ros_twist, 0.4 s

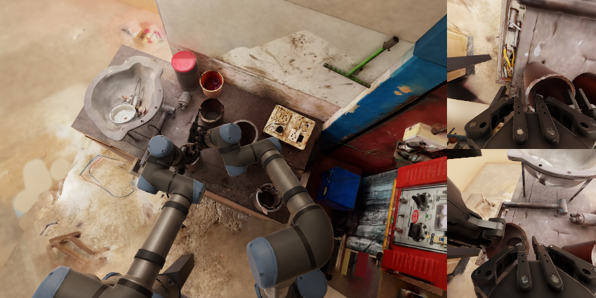R 627 86 150, 18 58 -80, 94 -34 -3, 19. L 532 120 143, -4 -13 -99, 94 -34 0, 23. Camera 291 -17 1248, 26 -4 -97, -15 -99 0

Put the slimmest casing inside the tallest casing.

right_twist: {linear: {x: 0.001, y: 0.006, z: -0.007}, angular: {x: 0.00, y: 0.00, z: 0.00}}
right_gripper: {position: 0.020}
left_twist: {linear: {x: 0.000, y: -0.003, z: -0.009}, angular: {x: 0.00, y: 0.00, z: 0.00}}
left_gripper: {position: 0.024}
